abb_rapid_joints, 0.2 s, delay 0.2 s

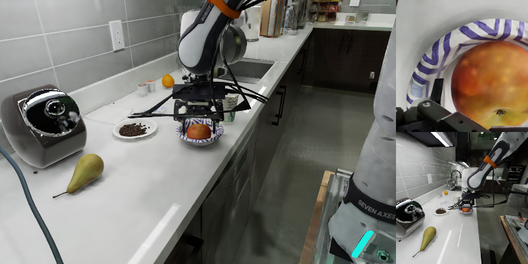R joints -12 8 1 -140 0 147 51, 470 -92 35, -2 1 -100, 88 47 -2, 87. Camera 99 516 427, 46 -75 -48, -85 -52 -1
MoveAbsJ [-12.1,7.6,0.8,-140.4,0.0,146.7,51.2], vmax, fine, tool0;
g_MoveTo 87.4;

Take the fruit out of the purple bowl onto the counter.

MoveAbsJ [-11.9,8.4,0.6,-141.1,-0.5,149.4,51.3], vmax, fine, tool0;
g_MoveTo 47.6;
